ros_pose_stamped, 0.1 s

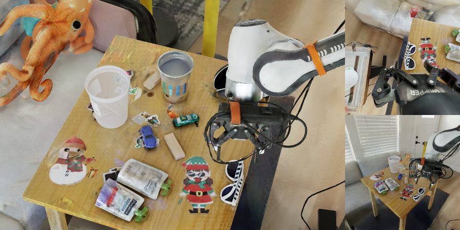R 458 157 56, -4 47 -88, 100 7 0, 88. Camera 488 948 1195, 10 -62 -78, -99 -16 0
pose: {position: {x: 0.4581, y: 0.1567, z: 0.0559}, orientation: {x: -0.662, y: -0.709, z: -0.164, w: 0.179}}
gripper: {position: 0.0880}

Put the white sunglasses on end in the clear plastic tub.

pose: {position: {x: 0.4602, y: 0.1526, z: 0.0562}, orientation: {x: -0.701, y: -0.664, z: -0.189, w: 0.178}}
